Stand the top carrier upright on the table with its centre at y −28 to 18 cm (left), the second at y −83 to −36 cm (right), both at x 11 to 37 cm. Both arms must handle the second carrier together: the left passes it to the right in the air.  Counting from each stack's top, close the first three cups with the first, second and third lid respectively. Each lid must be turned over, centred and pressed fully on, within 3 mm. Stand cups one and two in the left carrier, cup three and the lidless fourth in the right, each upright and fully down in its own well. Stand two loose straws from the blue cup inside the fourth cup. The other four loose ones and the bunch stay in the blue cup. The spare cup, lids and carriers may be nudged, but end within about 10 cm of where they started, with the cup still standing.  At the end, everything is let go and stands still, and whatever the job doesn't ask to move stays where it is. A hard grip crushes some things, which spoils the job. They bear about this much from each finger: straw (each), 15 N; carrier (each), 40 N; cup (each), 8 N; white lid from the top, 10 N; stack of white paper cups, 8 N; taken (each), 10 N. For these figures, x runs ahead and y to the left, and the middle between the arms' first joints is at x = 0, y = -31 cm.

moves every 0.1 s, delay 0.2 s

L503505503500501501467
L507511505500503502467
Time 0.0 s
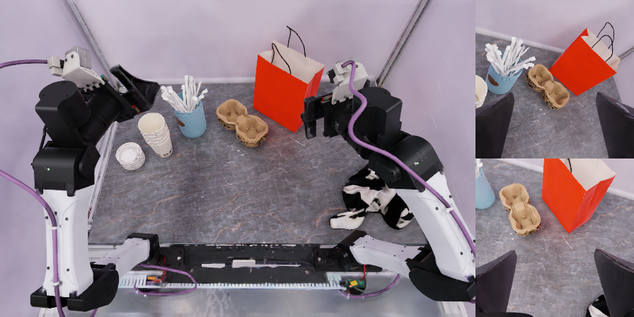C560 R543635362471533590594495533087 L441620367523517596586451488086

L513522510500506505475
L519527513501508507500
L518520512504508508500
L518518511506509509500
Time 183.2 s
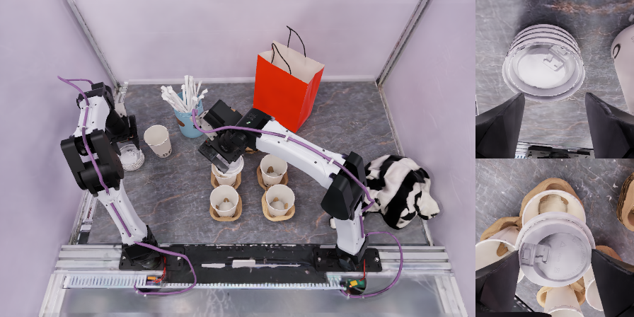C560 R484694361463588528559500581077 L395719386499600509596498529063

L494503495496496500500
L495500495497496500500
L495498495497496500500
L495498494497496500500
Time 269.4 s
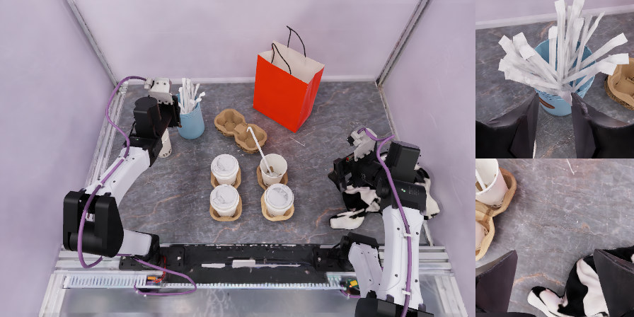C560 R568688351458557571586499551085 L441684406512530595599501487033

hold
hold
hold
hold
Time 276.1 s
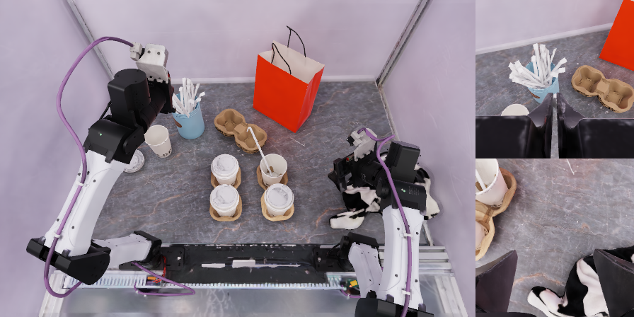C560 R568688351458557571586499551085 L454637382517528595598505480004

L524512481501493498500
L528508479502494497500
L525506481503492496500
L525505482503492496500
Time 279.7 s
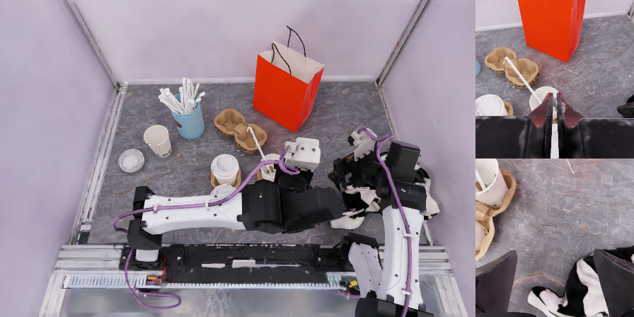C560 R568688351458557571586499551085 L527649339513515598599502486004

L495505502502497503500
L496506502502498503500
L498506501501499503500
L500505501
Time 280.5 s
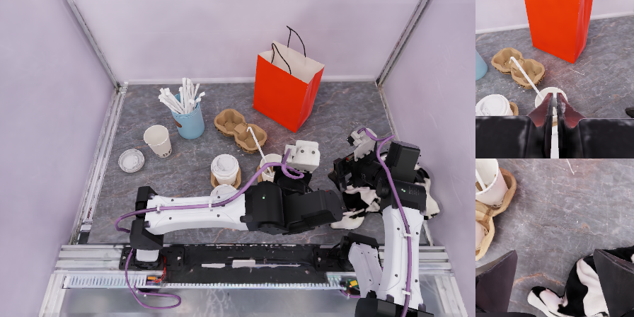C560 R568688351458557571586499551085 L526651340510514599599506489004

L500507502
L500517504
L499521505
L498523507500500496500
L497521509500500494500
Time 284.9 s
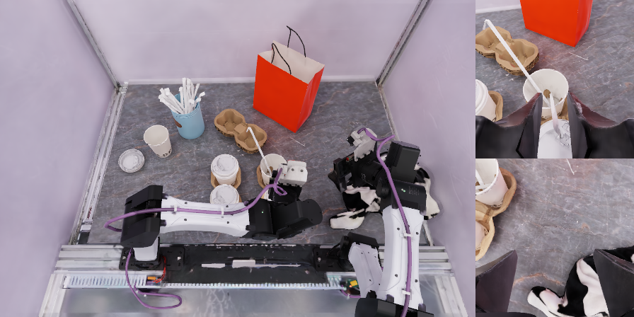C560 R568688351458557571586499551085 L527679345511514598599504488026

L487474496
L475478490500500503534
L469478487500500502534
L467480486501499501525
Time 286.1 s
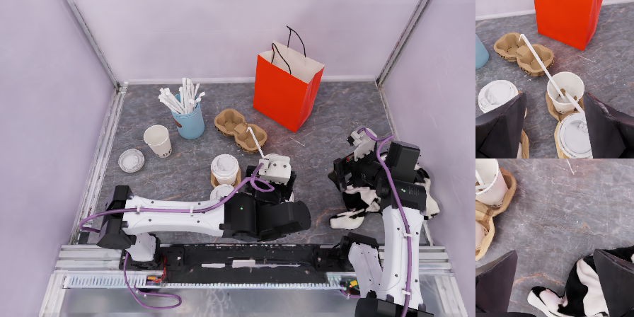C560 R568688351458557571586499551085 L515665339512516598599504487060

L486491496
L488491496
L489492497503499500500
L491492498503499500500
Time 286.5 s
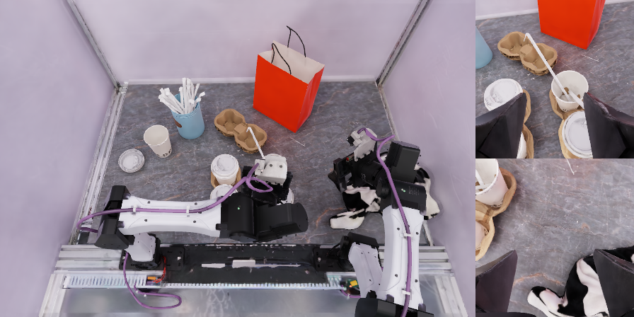C560 R568688351458557571586499551085 L513664338511516598599505488060

L492493499503499501500
L493496499503499501500
L494498499503499502500
L494498499503499502500
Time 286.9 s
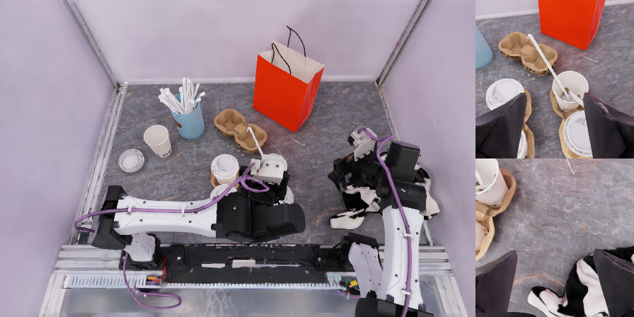C560 R568688351458557571586499551085 L511663338512516598599503488060

L495499499503499502500
L496500500502499502500
L498502500
L499502500
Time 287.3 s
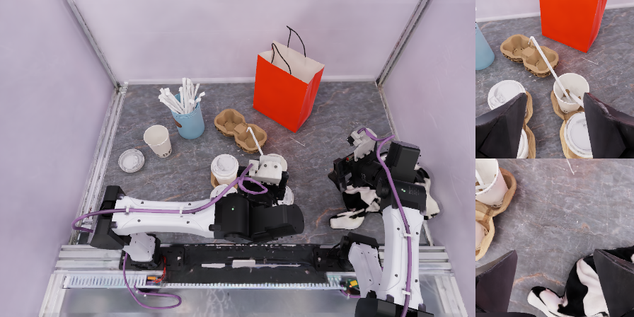C560 R568688351458557571586499551085 L510662337511514598599503488060

L500503500
L500503500
L500503500
L500502500
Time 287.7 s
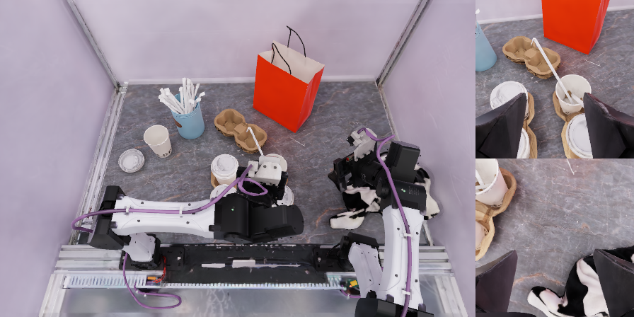C560 R568688351458557571586499551085 L510662337510513599599504489060

hold
hold
hold
hold
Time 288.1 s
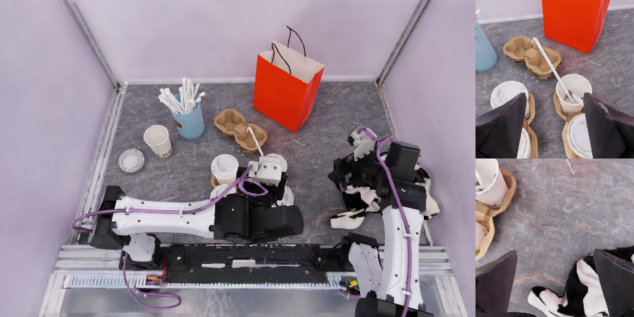C560 R568688351458557571586499551085 L510662337510513599599504489060

hold
hold
hold
hold
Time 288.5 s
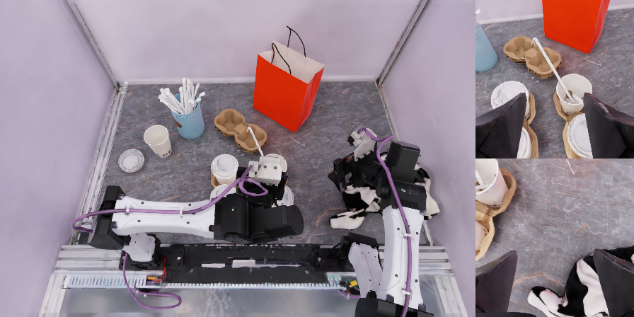C560 R568688351458557571586499551085 L510662338510513599599504489060

hold
hold
hold
hold
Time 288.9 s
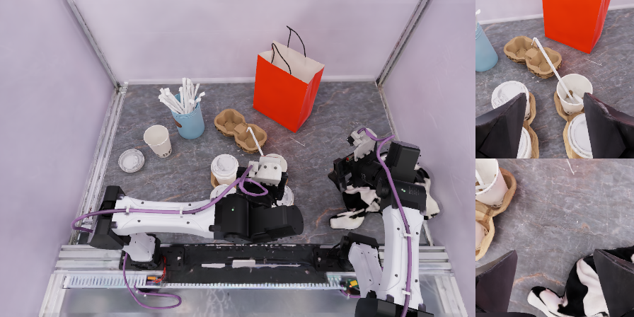C560 R568688351458557571586499551085 L510662338510513599599505489060

done
